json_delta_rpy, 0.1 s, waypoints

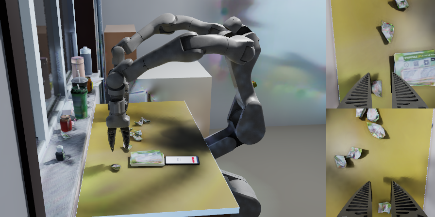R 581 -245 74, -1 6 -100, 99 11 0, 52. L 582 279 75, -1 -5 -100, -100 4 0, 54. Camera 531 1788 811, -9 -93 -34, -100 10 0

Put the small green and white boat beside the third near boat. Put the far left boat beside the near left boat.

{"right": {"position": {"x": -6.0, "y": 47.9, "z": 2.6}, "rotation": {"roll": -0.4, "pitch": -0.4, "yaw": 4.0}, "grip": 0.45}, "left": {"position": {"x": -10.2, "y": -41.9, "z": 0.7}, "rotation": {"roll": 0.0, "pitch": -0.1, "yaw": -0.6}, "grip": 0.46}}
